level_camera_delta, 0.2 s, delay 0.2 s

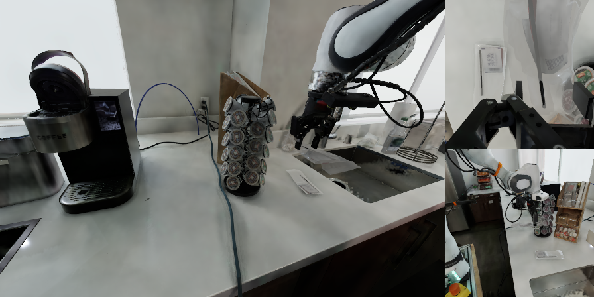R 275 206 496, -2 100 2, -97 -2 -22, 58. Camera 412, 2 41 91, 100 -4 0

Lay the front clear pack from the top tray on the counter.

R497566477499504499490
